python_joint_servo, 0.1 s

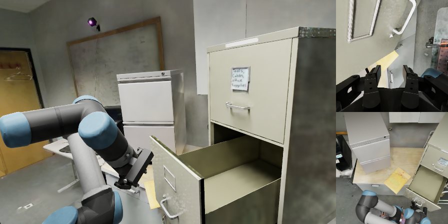R joints -289 -129 118 -55 -62 -25, 194 -195 343, 55 18 -81, -83 7 -55, 40. Camera -190 -596 690, 80 55 -23, 55 -83 -8
arm.servo_j([-5.051, -2.254, 2.060, -0.962, -1.090, -0.429])
arm.gripper.move(0.040)

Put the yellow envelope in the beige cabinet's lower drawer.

arm.servo_j([-5.030, -2.252, 2.046, -0.959, -1.107, -0.416])
